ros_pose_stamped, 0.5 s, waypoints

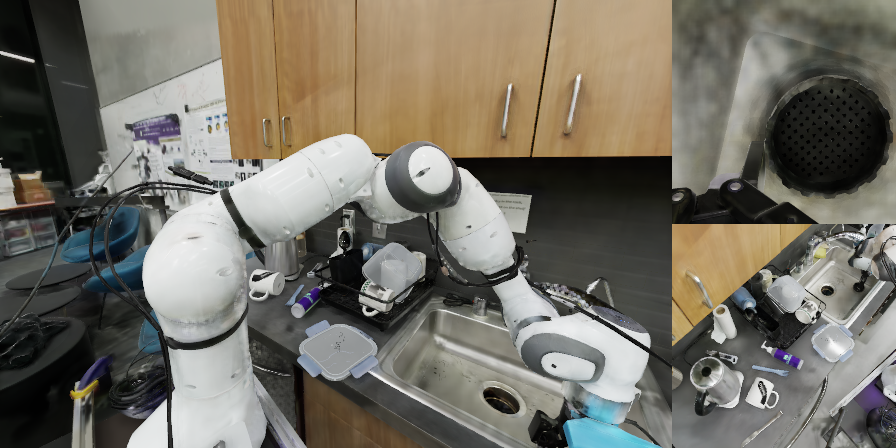R 509 -407 34, -1 2 -100, -43 90 2, 89. Camera -97 -399 638, 65 72 -24, 74 -67 -1
pose: {position: {x: 0.5094, y: -0.4068, z: 0.0345}, orientation: {x: 0.219, y: -0.976, z: -0.011, w: 0.002}}
gripper: {position: 0.0892}

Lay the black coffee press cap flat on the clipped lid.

pose: {position: {x: 0.5140, y: -0.4137, z: 0.0085}, orientation: {x: 0.219, y: -0.976, z: -0.002, w: 0.001}}
